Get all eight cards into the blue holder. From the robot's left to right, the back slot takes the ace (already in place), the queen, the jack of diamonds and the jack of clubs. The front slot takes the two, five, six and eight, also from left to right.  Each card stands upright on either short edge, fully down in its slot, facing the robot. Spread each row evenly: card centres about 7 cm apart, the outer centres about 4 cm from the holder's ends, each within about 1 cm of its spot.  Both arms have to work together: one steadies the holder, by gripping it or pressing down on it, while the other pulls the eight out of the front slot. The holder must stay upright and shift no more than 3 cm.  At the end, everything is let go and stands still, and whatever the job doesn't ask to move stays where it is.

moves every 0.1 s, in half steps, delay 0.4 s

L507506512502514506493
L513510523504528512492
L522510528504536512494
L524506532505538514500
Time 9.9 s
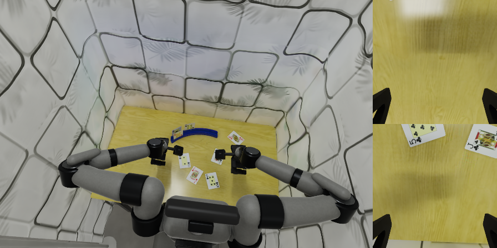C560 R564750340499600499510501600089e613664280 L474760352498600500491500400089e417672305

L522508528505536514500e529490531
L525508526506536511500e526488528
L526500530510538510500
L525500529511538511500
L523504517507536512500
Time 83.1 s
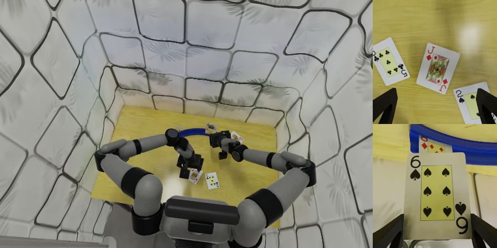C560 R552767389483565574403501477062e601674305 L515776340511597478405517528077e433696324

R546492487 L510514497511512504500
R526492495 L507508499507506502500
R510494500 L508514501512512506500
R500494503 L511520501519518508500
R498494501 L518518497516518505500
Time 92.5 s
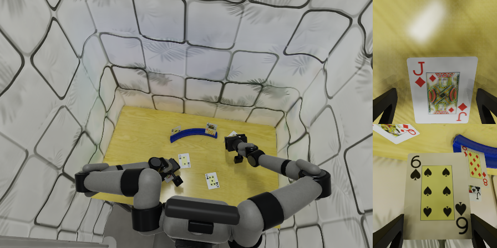C560 R566766385484564575402502478062e605670297 L483798342503600498422501438077e416698305

L472470519471500479500
L475474517470500480500
L487482515468500479500
L494486512470500478500
L499494508470500478500
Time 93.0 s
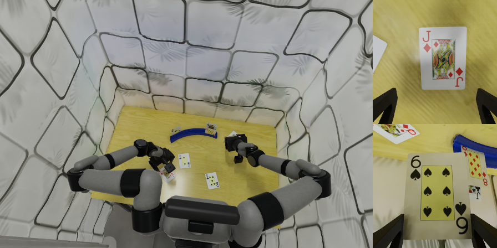C560 R566766385484564575402502478062e605670297 L476786349522594476422502437077e415691306

L501504502467500477500
L505512496480500487500
L508516491492502496500
L507512492
L504514492
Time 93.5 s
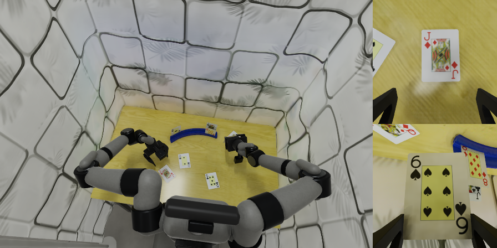C560 R566766385484564575402502478062e605670297 L473783354539579453423501436077e418697310

L498514491e505496506
L499514493e505496506
L502510496
L502502503
hold
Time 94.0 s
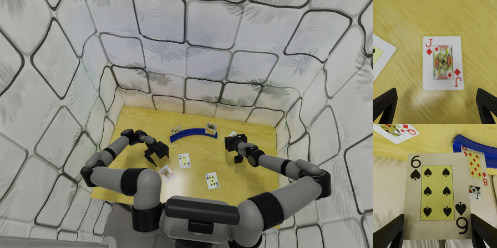C560 R566766385484564575402502478062e605670297 L474786353541576450423500437077e420702312

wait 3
L501524494503498500500
L501542489
L505546484499496498500
L505542481
L504532489
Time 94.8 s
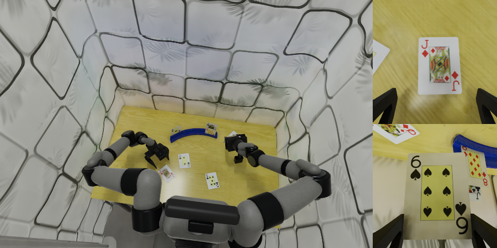C560 R566766385484564575402502478062e605670297 L474788352540577451422500437077e421703313

L504524492
L504518492
L504516492
L504514495
L504512495
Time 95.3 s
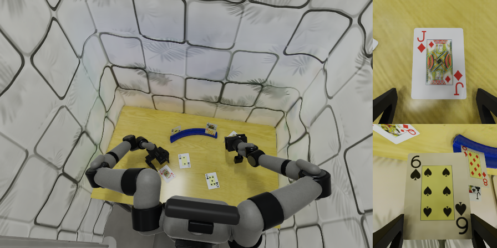C560 R566766385484564575402502478062e605670297 L475797350542577452424501435077e423707312

L504512495
L502512493
L504514492
L504510495
L502506496
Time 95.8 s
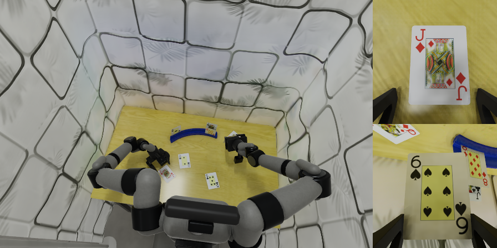C560 R566766385484564575402502478062e605670297 L475800349542577451424501436077e424709312

L502506496
L502506496500498500495
L502506496500498500495
L502506496500498500495
L503506498500498500495
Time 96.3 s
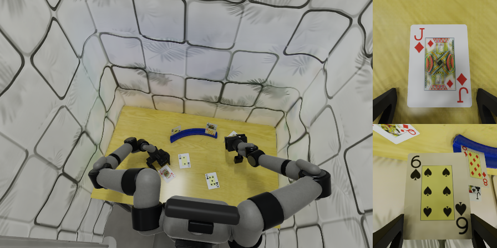C560 R566766385484564575402502478062e605670297 L475801349542577452423501436078e424710312

L503506498500498500495
L504506499500498500495
L507506499500498500495
L507506499500498500495
L507504499502496499495
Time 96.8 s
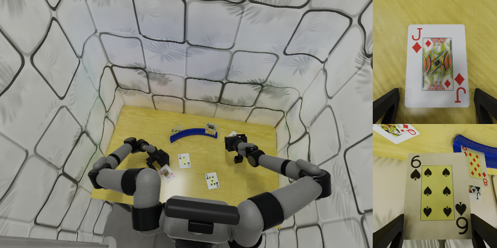C560 R566766385484564575402502478062e605670297 L475801348541577451423501436071e424710312

L508504501502496499495
L507506502502496499495
L508506504499496498495
L510504503500496497495
L510504503500496497495
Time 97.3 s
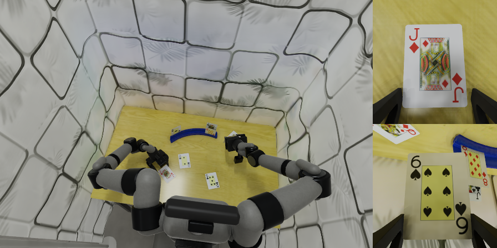C560 R566766385484564575402502478062e605670297 L474801348541577451423501436066e424710312

L510502500502496499495
L510502503502496499495
L508502501502496499507
L507502499
L506502501
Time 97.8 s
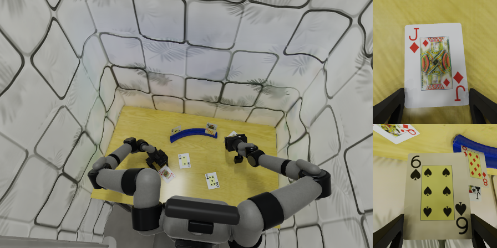C560 R566766385484564575402502478062e605670297 L474801348541577451423500437062e423710312

L504502499
L504502499
L504502499
L504502499
L504502499
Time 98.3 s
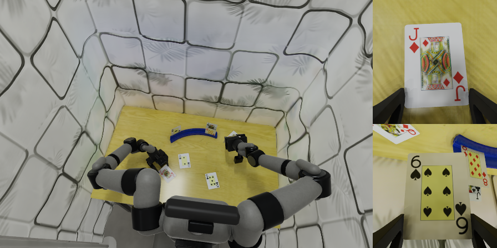C560 R566766385484564575402502478062e605670297 L475801349542577452423501436062e423709312

L504502499
L504502499
L504502499
L504502499
L504502499
L502480499499498498504
L497460500
L502458506508508504500
L506464524522514508500
L521466527526518508500
L524470522525518506500
L517472522526518508500
L517472522526518508500
L520472522526516508500
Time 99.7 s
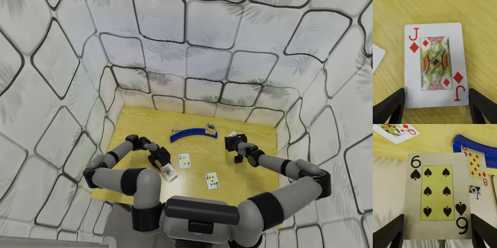C560 R566766385484564575402502478062e605670297 L480793351538583458419508442062e421704312

L520472522526514508500
L522472521528514506500
L523474523528514506500
L523476523528514506500
L523476523528512506500
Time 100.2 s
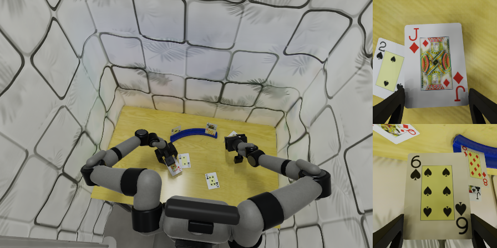C560 R566766385484564575402502478062e605670297 L487786357527593476410516460062e420700313

L526474520529512505500
L524476522529512505500
L524478522529510505500
L526480523529508505500
L530480520529508505500
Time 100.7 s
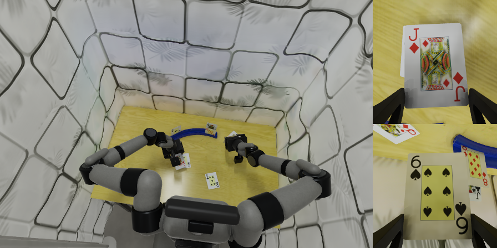C560 R566766385484564575402502478062e605670297 L495781363522597496406521474062e420698313

L530480520529508505500
L535480519529508505500
L535482519529506505500
L533484517529504508500
L533486517529504508500
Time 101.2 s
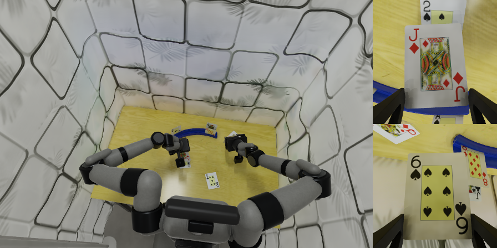C560 R566766385484564575402502478062e605670297 L502775370518595524403521489062e421698313

L534490514529504508500
L534492514529502508500
L535492513527500509500
L535492513527498509500
L535494513527498509500e529524515
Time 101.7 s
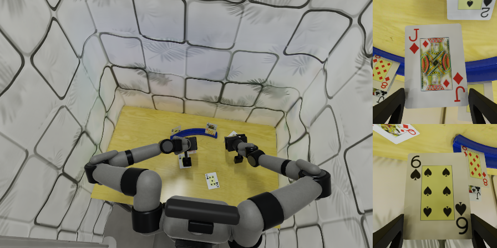C560 R566766385484564575402502478062e605670297 L510771376515587548402518498062e424702315

L531498514529498511500e532522516
L528498516528496514500
L529488521527494512500
L520496510515496506500
L507502509
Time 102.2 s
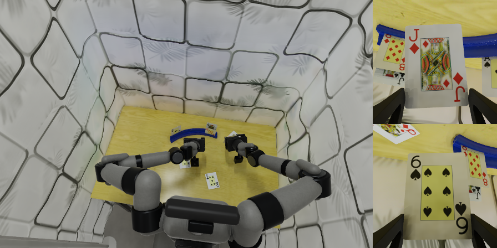C560 R566766385484564575402502478062e605670297 L520769380508571570400509502062e431710318

L495504516
L495504519
L499500516
L500502510
L498502507
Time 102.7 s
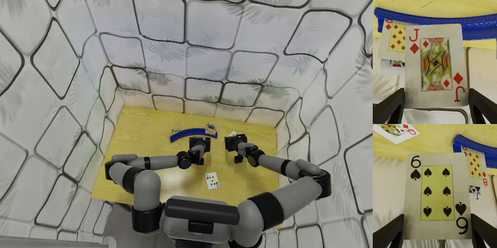C560 R566766385484564575402502478062e605670297 L523768385504563578400506501062e436713320

L496506505
L497510502
L497512502
L498508501
hold
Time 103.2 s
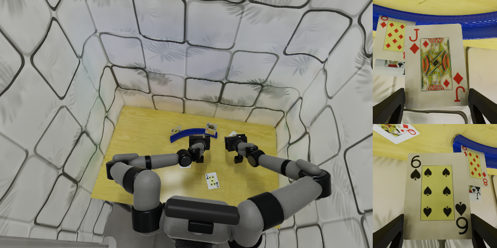C560 R566766385484564575402502478062e605670297 L524769386504563577400506501062e437714320

hold
hold
hold
L497502500
hold
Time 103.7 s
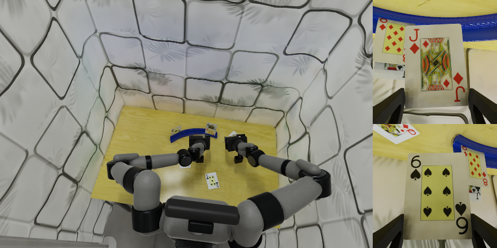C560 R566766385484564575402502478062e605670297 L523770388504563577400505501062e438714321

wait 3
L498502527
L497504555
L499502571
L507500565502502499500
L511496563
L509498554500500500500
L506496541
L510494525
L509496518
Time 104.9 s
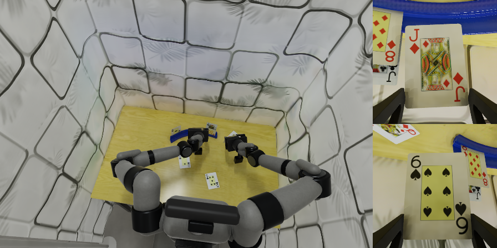C560 R566766385484564575402502478062e605670297 L522773404503563578400504500062e442715324

L507502509
L505508504
L506512501
L504514502
L504510502
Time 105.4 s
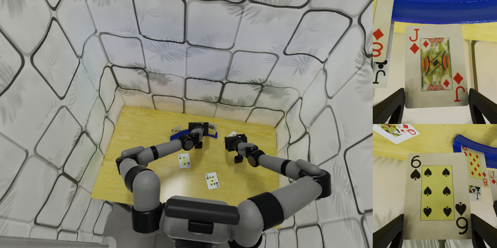C560 R566766385484564575402502478062e605670297 L523773409502563577400504500062e446715326

L505508504
L508502504501502502500
L510502503502502506500
L511502501502500509500
L510504500500500510500
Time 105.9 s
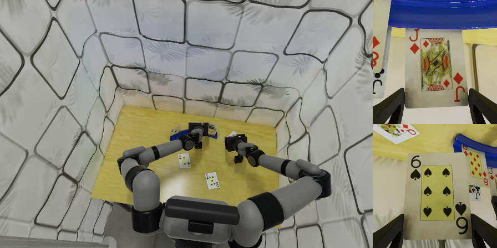C560 R566766385484564575402502478062e605670297 L523776410502563577400503500062e448716326

L509508495499502508500
L509510495499502508500
L506504498501500507500e512490509
L502504496e505490506
hold
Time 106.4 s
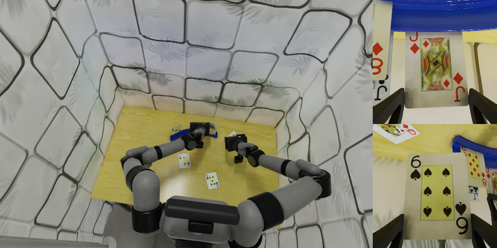C560 R566766385484564575402502478062e605670297 L524777411499562578400498500062e450716327

hold
hold
L499502498497500500514
L499502498497500500505
hold
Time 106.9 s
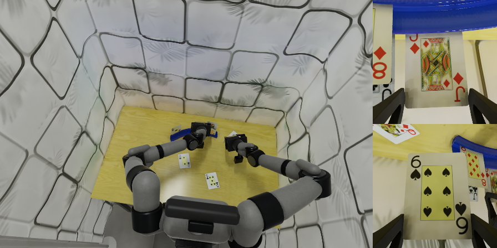C560 R566766385484564575402502478062e605670297 L525777411498562579400495501062e452715328

hold
hold
hold
hold
L501492492
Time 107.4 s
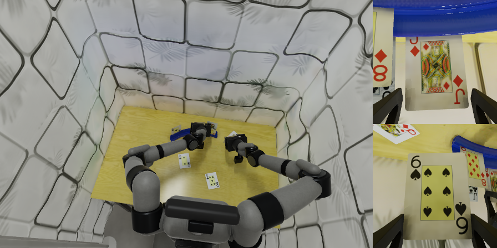C560 R566766385484564575402502478062e605670297 L525777410498563578400495501066e451715328

L501484482
L495472461
L486462450498500501500
R476502506499504498500 L460476455488502501500
R454502513498508497500 L436492466481504502500
R434504513498506497500 L420502471478506504500
R450502511 L445500484486504501500
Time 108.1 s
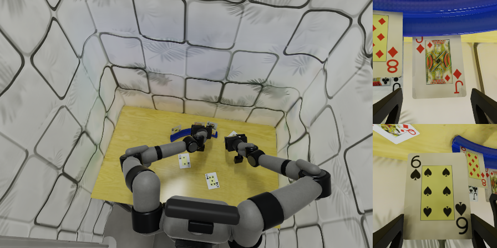C560 R566766385485565575402502479062e604670299 L526773400500565576400496503066e445712327

R458508507499504498500 L453494486489504499500
R455512510498510497500 L448496472482506496500
R436514512496508498500 L431498467477506500500
R448512505 L445496487487504503500
R455514504496504498500 L451494485487504500500
